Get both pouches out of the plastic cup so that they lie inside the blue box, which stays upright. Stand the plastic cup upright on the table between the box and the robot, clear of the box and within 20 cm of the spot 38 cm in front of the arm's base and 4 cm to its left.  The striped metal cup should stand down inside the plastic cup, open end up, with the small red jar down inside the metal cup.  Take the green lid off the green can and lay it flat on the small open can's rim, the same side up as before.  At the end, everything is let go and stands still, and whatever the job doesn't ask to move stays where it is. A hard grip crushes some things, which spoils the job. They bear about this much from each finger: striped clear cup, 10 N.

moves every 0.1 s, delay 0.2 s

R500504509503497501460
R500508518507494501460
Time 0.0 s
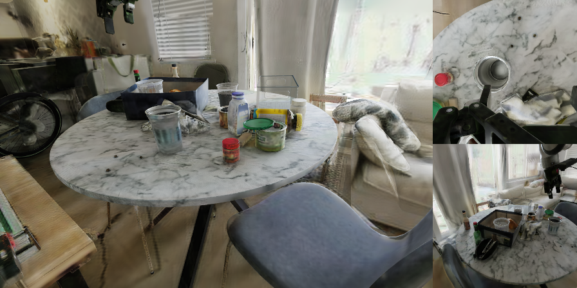C526 R442498401502595469418519554089e362407334

R500515532512490502460
R499520541516487503460
R498517531513489503463
R498518532513489503473
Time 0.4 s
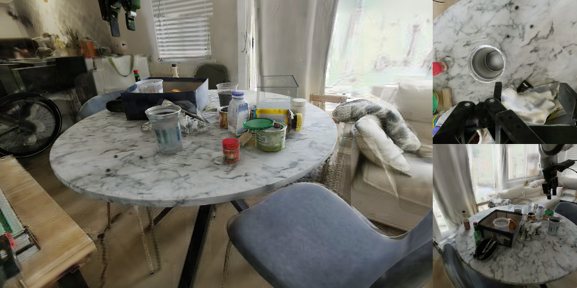C526 R443500406503597476415515550062e363407335

R499519535515488503482
R499516529513490502492
R498517531514489502500
R498519536516487503500
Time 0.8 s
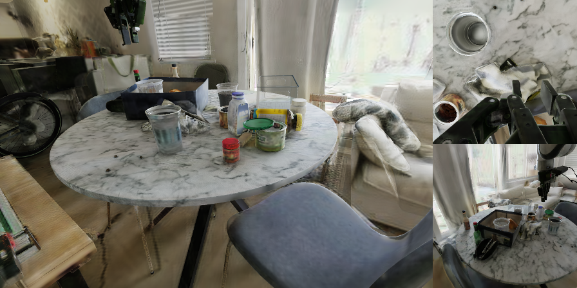C526 R443505417503599489409507542029e364407337

R498515529513489503500
R499517531514488502500
R500518536515487502500
R500515529513490502500
